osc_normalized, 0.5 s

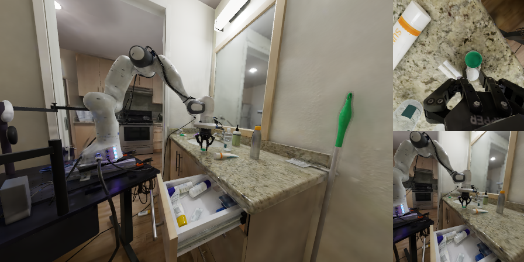R 446 408 19, -1 -4 -100, -94 -33 2, 32. Camera 829 -219 232, -58 80 -13, 80 59 5

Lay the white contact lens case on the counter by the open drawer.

[0.000, 0.001, 0.007, 0.000, -0.002, 0.002, 0.99]
